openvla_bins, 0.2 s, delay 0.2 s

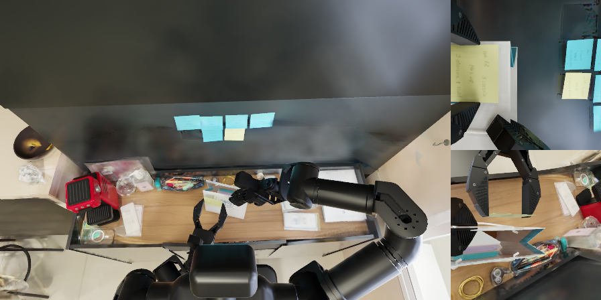R 31 194 1057, -55 31 77, 24 -83 50, 2. L -49 212 1086, 23 -83 51, 97 20 -12, 75. Camera 1255, -2 -45 -89

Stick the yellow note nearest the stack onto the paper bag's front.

128 128 128 128 128 128 0 129 125 130 128 128 128 151
